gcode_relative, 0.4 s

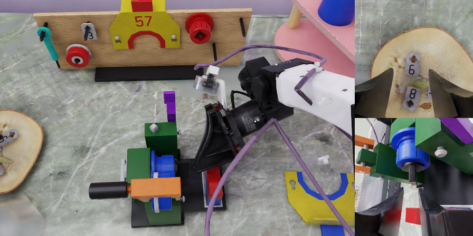R 262 -44 110, -35 90 -26, 67 5 -74, 23. L 358 396 77, 50 -54 -68, -77 -64 -6, 55. Camera 5 -10 706, 51 1 -86, 1 -100 -1

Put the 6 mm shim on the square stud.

T1 G91 G1 X0.0 Y0.0 Z0.0 A0.0 B0.0 C0.0 S24.1
T2 G91 G1 X1.1 Y11.6 Z-0.5 A1.0 B0.6 C-1.3 S56.1
